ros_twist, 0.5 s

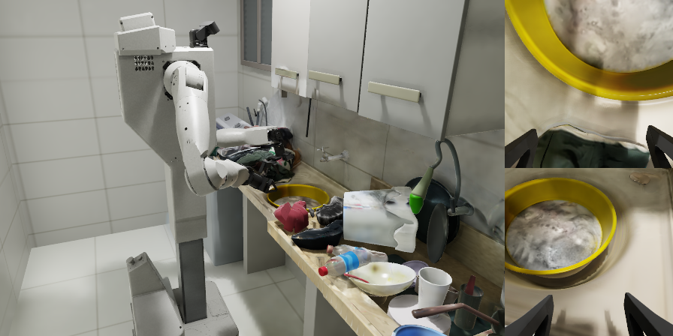R 365 -189 102, 82 18 -54, 24 -97 4, 58. L 591 125 55, 24 -13 -96, -97 -10 -23, 88. Base. Head 0 57. Camera -324 -1676 799, 35 87 -34, 93 -37 0

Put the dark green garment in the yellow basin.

right_twist: {linear: {x: 0.000, y: 0.000, z: 0.000}, angular: {x: 0.00, y: 0.00, z: 0.00}}
right_gripper: {position: 0.058}
left_twist: {linear: {x: 0.042, y: 0.213, z: 0.010}, angular: {x: 0.20, y: 0.19, z: -0.11}}
left_gripper: {position: 0.090}
cmd_vel: {linear: {x: 0.000, y: 0.000}, angular: {z: 0.000}}
head: {pan: 0.00, tilt: 0.00}
